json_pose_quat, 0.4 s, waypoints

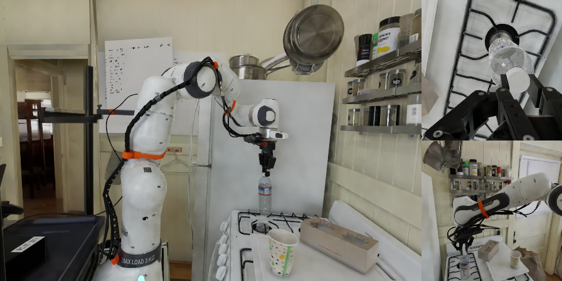R 542 276 254, 1 -1 -100, 3 100 -1, 27. Camera 57 -621 488, 22 97 -9, 97 -22 5
{"arm": {"position": [0.542, 0.276, 0.254], "rotation": [0.007, 0.017, 1.000, -0.005], "gripper": 0.027}}

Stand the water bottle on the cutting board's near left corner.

{"arm": {"position": [0.543, 0.281, 0.265], "rotation": [-0.001, 0.011, 1.000, 0.000], "gripper": 0.000}}
